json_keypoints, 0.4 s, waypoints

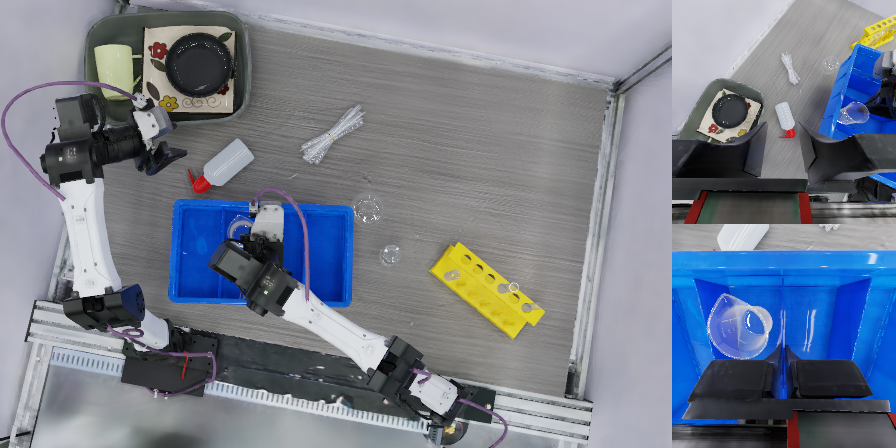R 229 130 158, 52 15 -84, 15 -98 -9, 2. L 398 313 293, 48 -73 -49, -83 -56 2, 48. Camera 147 -22 1526, 12 1 -99, 18 -98 1
{"right": {"points": [166.2, 111.8, 258.9, 227.1, 141.3, 159.1, 230.5, 119.2, 157.2]}, "left": {"points": [340.9, 400.6, 352.5, 370.0, 294.3, 294.1, 426.4, 332.3, 292.7]}}

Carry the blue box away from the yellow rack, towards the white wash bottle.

{"right": {"points": [152.4, 141.8, 203.7, 217.7, 165.0, 105.2, 220.3, 145.1, 104.3]}, "left": {"points": [340.4, 400.6, 352.3, 369.8, 294.2, 294.2, 426.3, 332.2, 293.1]}}
